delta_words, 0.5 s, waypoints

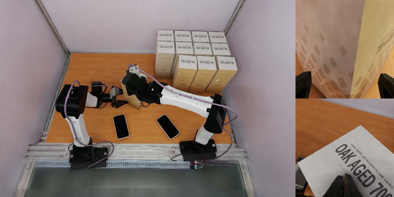R -66 682 482, -31 56 77, 92 0 38, 3. L -122 878 497, 96 21 17, 18 -2 -98, 69. Camera 945, 2 87 49, 100 -2 0

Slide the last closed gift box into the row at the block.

R right 53 up 46 near 17 tipaway 7 ccw 8 tipleft 6 close 1 L right 55 up 1 away 13 tipaway 1 ccw 16 open 1
